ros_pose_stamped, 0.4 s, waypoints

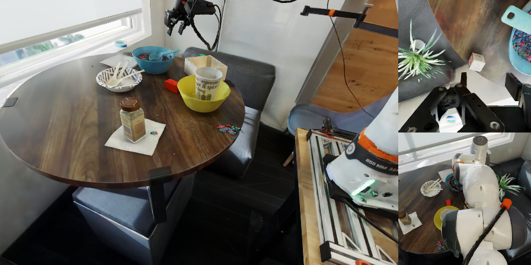R 761 -336 128, 35 -15 -92, 45 89 2, 58. Camera 365 513 371, 19 -73 -66, -93 -34 11
pose: {position: {x: 0.7612, y: -0.3357, z: 0.1280}, orientation: {x: 0.228, y: 0.954, z: -0.035, w: 0.191}}
gripper: {position: 0.0581}

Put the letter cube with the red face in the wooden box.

pose: {position: {x: 0.8086, y: -0.3594, z: 0.0894}, orientation: {x: 0.357, y: 0.907, z: -0.033, w: 0.223}}
gripper: {position: 0.0578}
